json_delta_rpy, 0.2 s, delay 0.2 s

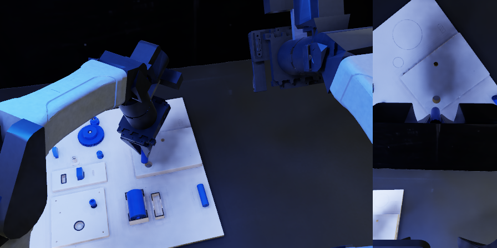R 337 -247 228, 74 2 -68, 2 -100 0, 74. L 327 17 79, 23 -17 -96, -57 -82 1, 13. Camera -122 5 725, 61 -11 -78, -18 -98 0

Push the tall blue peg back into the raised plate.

{"left": {"position": {"x": 0.1, "y": -0.4, "z": -3.8}, "rotation": {"roll": 0.0, "pitch": 0.1, "yaw": 0.1}, "grip": 0.00}}
